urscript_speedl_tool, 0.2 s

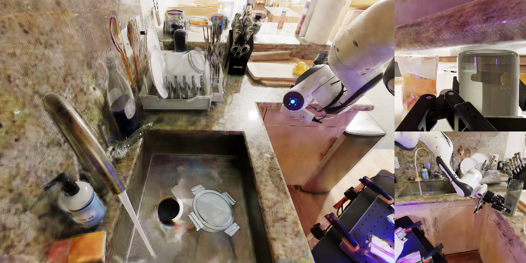R 549 472 802, 61 30 73, -77 0 64, 66. Camera 669, 1 68 73, 100 -2 0

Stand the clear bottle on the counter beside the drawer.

speedl(in_tool([0.004, -0.002, -0.005, 0.04, 0.03, 0.00]), a=5)
rq_move(0)
